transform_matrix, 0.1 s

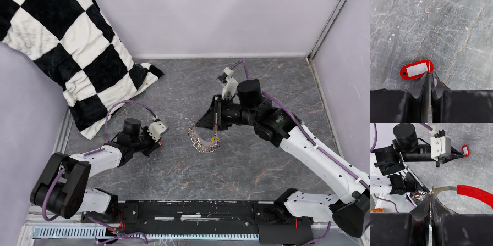R 220 -13 285, 36 82 -44, 46 -57 -68, 2. L 265 152 25, 48 -58 -66, -79 -61 -5, 1. Camera -164 9 963, 49 3 -87, 1 -100 -3
right matrix: 0.809 0.461 0.364 0.220 -0.045 -0.569 0.821 -0.013 0.585 -0.681 -0.439 0.285; gripper: 0.002
left matrix: 0.371 -0.794 0.481 0.265 -0.546 -0.606 -0.578 0.152 0.751 -0.048 -0.658 0.025; gripper: 0.001

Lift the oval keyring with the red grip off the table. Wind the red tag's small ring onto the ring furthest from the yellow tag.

right matrix: 0.810 0.460 0.363 0.220 -0.045 -0.570 0.821 -0.013 0.584 -0.682 -0.441 0.285; gripper: 0.000
left gripper: 0.016
